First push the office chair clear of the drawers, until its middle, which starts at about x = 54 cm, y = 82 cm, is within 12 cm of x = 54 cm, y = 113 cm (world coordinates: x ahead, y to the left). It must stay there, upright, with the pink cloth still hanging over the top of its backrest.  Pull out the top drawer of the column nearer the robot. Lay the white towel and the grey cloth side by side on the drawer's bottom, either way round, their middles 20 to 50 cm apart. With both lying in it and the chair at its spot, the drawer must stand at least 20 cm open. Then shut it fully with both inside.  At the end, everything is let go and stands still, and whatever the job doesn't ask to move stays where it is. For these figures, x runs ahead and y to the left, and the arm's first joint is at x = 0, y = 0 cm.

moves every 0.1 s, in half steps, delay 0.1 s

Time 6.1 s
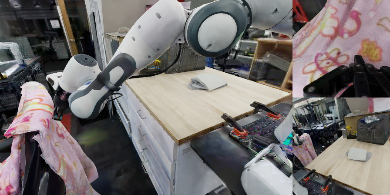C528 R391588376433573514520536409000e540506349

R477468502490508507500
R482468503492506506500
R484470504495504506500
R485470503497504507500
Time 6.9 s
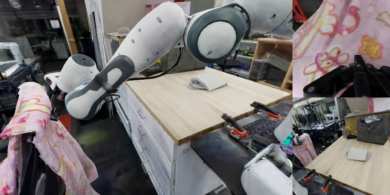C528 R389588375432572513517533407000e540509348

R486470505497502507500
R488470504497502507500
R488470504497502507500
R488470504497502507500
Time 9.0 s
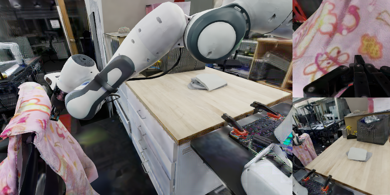C528 R389588375432572513517533407000e540509348

R488470504497502507500
R526470523504500499534
R530470525503498498534
R572468542510496490530
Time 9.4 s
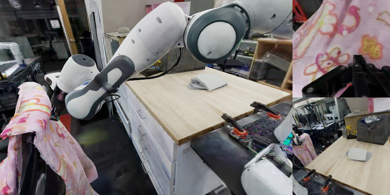C528 R390587376432572514517533407009e540508349

R613474554515492479520
R652482561521490470510
R682504564526486457500
R702524562531482448500
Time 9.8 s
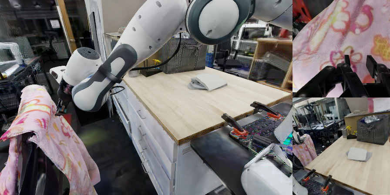C528 R396583384435574518521540411034e542497350

R708544552540474436500
R709556544546470427500
R703564536551468424500
R698566532553466423500
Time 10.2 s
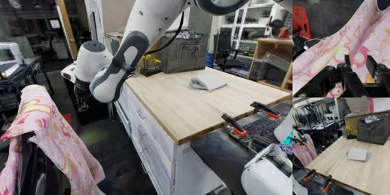C528 R416588393452583528542550424034e544483348

R694566533553466423500
R691566540554466424500
R686566546554466424500
R682568551554468424500
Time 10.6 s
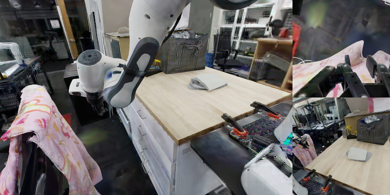C528 R436597397475585547571549449034e545480339

R665570551548464423500
R646572552544462424500
R623568552534458421500
R606560552528454419500
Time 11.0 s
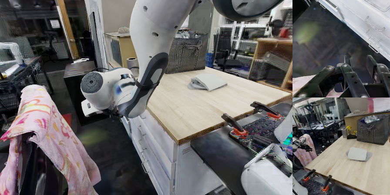C528 R454606402493576564592530475034e543483331

R592556552524454416500
R578552550521452416500
R570556546518454416500
R566562544517454414500
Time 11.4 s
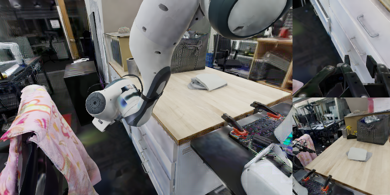C528 R463613408503567574600494501034e542489330

R565566546517454414500
R562568549517454414500
R562568549518454416500
R562566549518454416500
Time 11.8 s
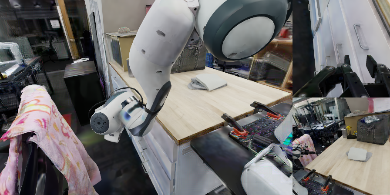C528 R468621412509556582587455521034e540498330

R552550539512468437500
R544532530505484459500
R534514523501494477500
R528502519499500486500
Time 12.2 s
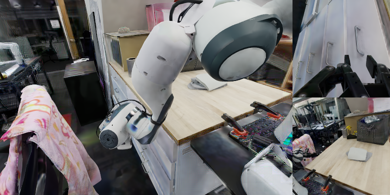C528 R472628415508548587567433531034e539506330

R531500519499502488500
R536502519499504488500
R535506514497504492500
R527506507496502495500
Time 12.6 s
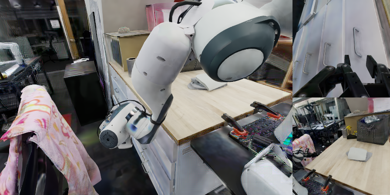C528 R473627417509547588564430530034e539507331

R520500500
R513496493
R507494490
R503492490
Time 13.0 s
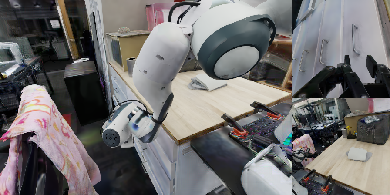C528 R475629419511547587563429531034e539507332

R501492494
R502496499
hold
hold
